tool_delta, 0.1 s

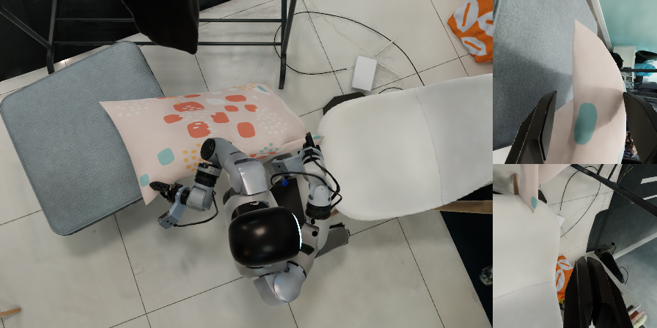R 176 1151 244, 4 82 58, -36 -53 77, 0. L -282 1276 128, -88 40 27, -32 -90 31, 57. Camera 1878, 0 99 16, 100 0 0

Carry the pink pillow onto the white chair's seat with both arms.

R500500500500500500501 L499505501497499499488
